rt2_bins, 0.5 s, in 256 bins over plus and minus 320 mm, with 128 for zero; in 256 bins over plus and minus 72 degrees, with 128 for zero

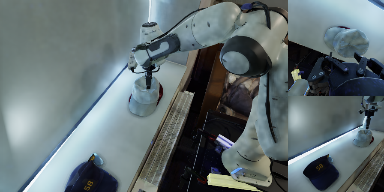R 551 -198 170, -2 2 -100, 36 -93 -3, 87. Camera 267 507 905, 27 -61 -75, -91 -41 0

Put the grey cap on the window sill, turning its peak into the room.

0 127 129 109 128 128 126 1
